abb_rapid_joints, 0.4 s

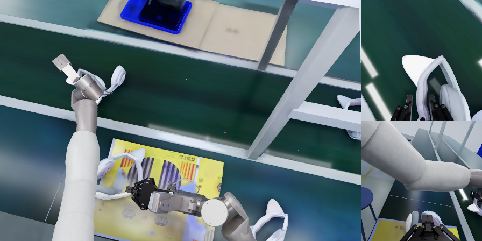R joints 16 15 -52 -122 1 32 39, 230 207 260, 3 97 -23, 97 3 22, 0. L joints -51 22 1 -37 -55 35 49, 619 566 61, 42 48 -77, 82 -56 10, 29. Camera 105 25 1091, 41 10 -91, 23 -97 0
T_ROB_R: MoveAbsJ [16.0,14.5,-51.6,-122.3,1.1,31.5,39.2], vmax, fine, tool0;
T_ROB_R: g_MoveTo 0.0;
T_ROB_L: MoveAbsJ [-50.7,22.0,1.1,-37.1,-54.6,35.4,48.8], vmax, fine, tool0;
T_ROB_L: g_MoveTo 28.9;

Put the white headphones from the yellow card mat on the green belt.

T_ROB_L: MoveAbsJ [-48.7,21.2,-3.9,-52.3,-58.8,44.0,60.4], vmax, fine, tool0;
T_ROB_L: g_MoveTo 29.4;
